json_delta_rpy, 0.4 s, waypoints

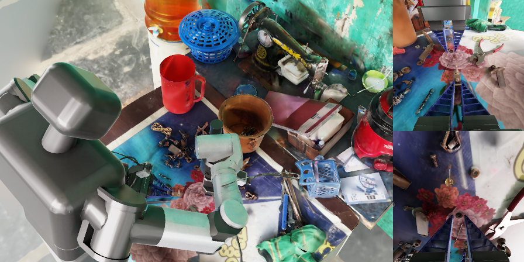R 365 -150 12, 1 0 -100, -80 -61 0, 27. L 266 -59 9, 56 -74 -38, -79 -61 0, 15. Camera -202 -676 1540, 38 40 -83, 72 -69 0

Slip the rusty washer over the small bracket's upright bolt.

{"right": {"position": {"x": -1.4, "y": -0.5, "z": -0.3}, "rotation": {"roll": 0.2, "pitch": 0.1, "yaw": 0.1}, "grip": 0.07}, "left": {"position": {"x": 0.1, "y": 0.1, "z": 0.0}, "rotation": {"roll": 0.1, "pitch": -0.1, "yaw": 0.1}, "grip": 0.00}}
